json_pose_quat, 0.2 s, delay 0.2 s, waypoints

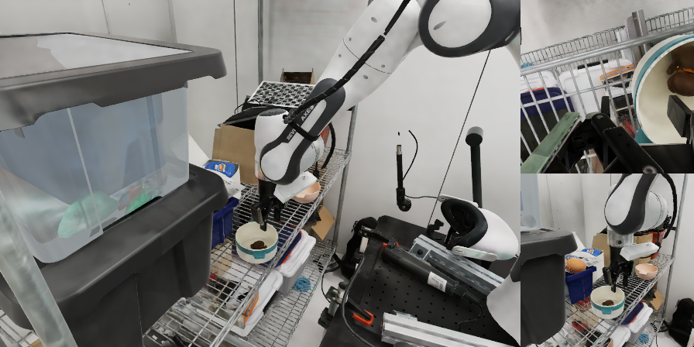R 606 8 70, -1 0 -100, 16 99 0, 58. Camera 219 621 650, 50 -72 -49, -82 -57 0
{"arm": {"position": [0.606, 0.008, 0.070], "rotation": [0.003, -0.079, -0.997, 0.000], "gripper": 0.058}}

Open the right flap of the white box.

{"arm": {"position": [0.653, -0.030, 0.179], "rotation": [-0.077, -0.018, -0.997, 0.017]}}
